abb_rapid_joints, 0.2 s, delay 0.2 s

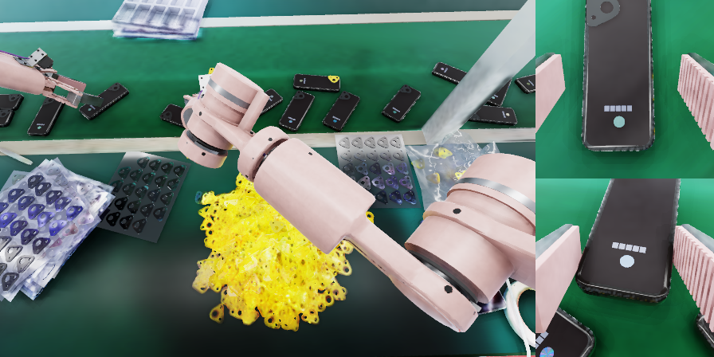R joints -39 109 66 -42 -25 47 52, 629 -15 41, 80 12 -58, 14 -99 -1, 49. L joints -129 -78 115 -71 -37 65 8, 642 266 41, 41 -37 -83, -67 -74 0, 60. Camera 195 -128 497, 44 0 -90, -3 -100 -1
T_ROB_R: MoveAbsJ [-39.4,108.5,65.6,-42.3,-25.1,47.4,52.3], vmax, fine, tool0;
T_ROB_R: g_MoveTo 49.3;
T_ROB_L: MoveAbsJ [-129.4,-78.4,114.9,-70.9,-37.4,65.2,8.4], vmax, fine, tool0;
T_ROB_L: g_MoveTo 60.4;

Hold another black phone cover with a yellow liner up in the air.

T_ROB_R: MoveAbsJ [-40.1,104.7,64.9,-47.0,-19.3,49.0,48.4], vmax, fine, tool0;
T_ROB_R: g_MoveTo 34.2;
T_ROB_L: g_MoveTo 61.9;
